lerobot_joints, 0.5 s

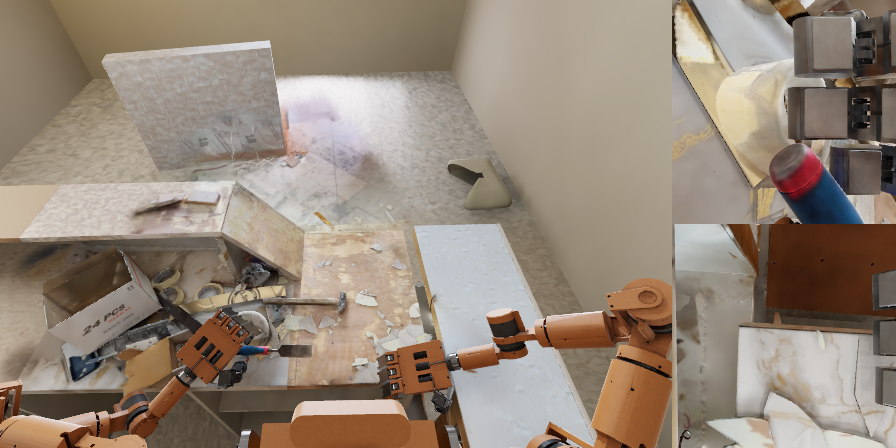R joints 29 61 -54 -116 51 -23 30, 232 -230 59, -1 -53 -85, -78 -53 34, 81, tips -130 -42 141, -185 -135 129, -162 -164 124, -135 -188 112. L joints -149 -13 23 120 -73 55 -145, 354 309 105, 20 4 -98, 97 13 20, 13, tips -136 64 125, -132 103 117, -85 106 114, -60 128 102. Camera -61 13 1129, 67 0 -74, -1 -100 -2
{"right_j1.pos": 29.4, "right_j2.pos": 61.3, "right_j3.pos": -53.5, "right_j4.pos": -115.6, "right_j5.pos": 50.6, "right_j6.pos": -23.4, "right_j7.pos": 29.8, "right_grip.pos": 71, "right_thumb_x.pos": -130.3, "right_thumb_y.pos": -41.5, "right_thumb_z.pos": 140.6, "right_index_x.pos": -185.1, "right_index_y.pos": -134.8, "right_index_z.pos": 129.4, "right_middle_x.pos": -162.0, "right_middle_y.pos": -164.0, "right_middle_z.pos": 123.6, "right_ring_x.pos": -134.9, "right_ring_y.pos": -188.1, "right_ring_z.pos": 111.5, "left_j1.pos": -149.3, "left_j2.pos": -12.9, "left_j3.pos": 22.9, "left_j4.pos": 119.7, "left_j5.pos": -72.6, "left_j6.pos": 54.9, "left_j7.pos": -145.0, "left_grip.pos": 11, "left_thumb_x.pos": -136.1, "left_thumb_y.pos": 63.5, "left_thumb_z.pos": 124.6, "left_index_x.pos": -131.9, "left_index_y.pos": 102.6, "left_index_z.pos": 116.6, "left_middle_x.pos": -84.6, "left_middle_y.pos": 105.8, "left_middle_z.pos": 114.0, "left_ring_x.pos": -60.4, "left_ring_y.pos": 128.2, "left_ring_z.pos": 101.7}

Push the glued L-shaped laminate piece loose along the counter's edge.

{"right_j1.pos": 24.0, "right_j2.pos": 60.7, "right_j3.pos": -50.0, "right_j4.pos": -115.8, "right_j5.pos": 51.3, "right_j6.pos": -19.5, "right_j7.pos": 26.1, "right_grip.pos": 70, "right_thumb_x.pos": -130.7, "right_thumb_y.pos": -41.3, "right_thumb_z.pos": 140.6, "right_index_x.pos": -184.9, "right_index_y.pos": -134.7, "right_index_z.pos": 129.5, "right_middle_x.pos": -157.6, "right_middle_y.pos": -158.8, "right_middle_z.pos": 117.3, "right_ring_x.pos": -134.9, "right_ring_y.pos": -188.0, "right_ring_z.pos": 111.3, "left_j1.pos": -149.3, "left_j2.pos": -12.9, "left_j3.pos": 22.9, "left_j4.pos": 119.7, "left_j5.pos": -72.6, "left_j6.pos": 54.9, "left_j7.pos": -145.0, "left_grip.pos": 10, "left_thumb_x.pos": -135.8, "left_thumb_y.pos": 63.2, "left_thumb_z.pos": 125.1, "left_index_x.pos": -131.9, "left_index_y.pos": 102.6, "left_index_z.pos": 116.6, "left_middle_x.pos": -84.4, "left_middle_y.pos": 105.8, "left_middle_z.pos": 114.8, "left_ring_x.pos": -60.4, "left_ring_y.pos": 128.2, "left_ring_z.pos": 101.6}
